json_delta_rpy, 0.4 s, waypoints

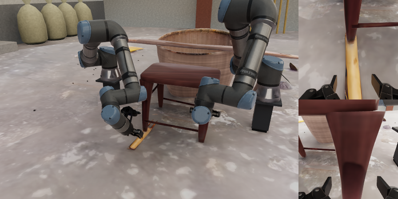R -273 -235 195, 92 9 -39, 8 -100 -3, 88. L -437 109 64, 66 -1 -75, 0 -100 0, 71. Camera -1377 -411 748, 83 38 -40, 40 -92 -3

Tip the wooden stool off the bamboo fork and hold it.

{"right": {"position": {"x": 27.4, "y": 2.5, "z": -10.2}, "rotation": {"roll": 0.1, "pitch": 0.1, "yaw": -0.1}, "grip": 0.54}, "left": {"position": {"x": 36.7, "y": 0.1, "z": -38.7}, "rotation": {"roll": 0.0, "pitch": 0.1, "yaw": 0.0}, "grip": 0.82}}
